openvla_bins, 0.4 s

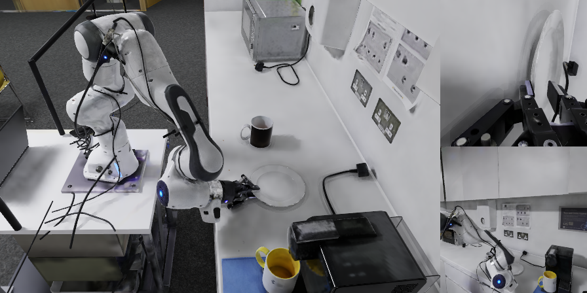R 113 151 1029, 78 8 62, 42 -80 -43, 24. Camera 819, 0 -75 -66

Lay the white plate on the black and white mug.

129 128 128 128 127 128 70
